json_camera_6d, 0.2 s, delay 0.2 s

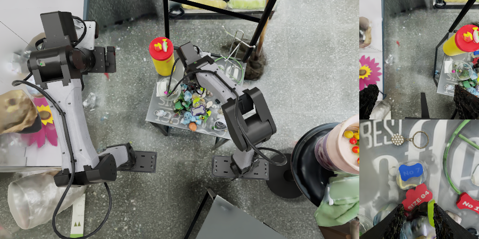R 71 -157 988, 7 -6 100, 98 17 -6, 39. L -237 -175 723, 4 -27 96, 100 2 -3, 94. Camera 982, -3 -21 -98
{"right": {"position": [0.071, -0.157, 0.988], "rotation": [0.170, -0.983, -0.071, 0.983, 0.175, -0.062], "gripper": 0.039}, "left": {"position": [-0.237, -0.175, 0.723], "rotation": [0.014, -0.962, -0.273, 0.999, 0.023, -0.031], "gripper": 0.094}}

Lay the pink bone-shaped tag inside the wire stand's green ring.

{"right": {"position": [0.072, -0.161, 0.997], "rotation": [0.148, -0.987, -0.060, 0.987, 0.152, -0.054], "gripper": 0.057}, "left": {"position": [-0.237, -0.175, 0.723], "rotation": [0.014, -0.962, -0.274, 0.999, 0.023, -0.031], "gripper": 0.094}}
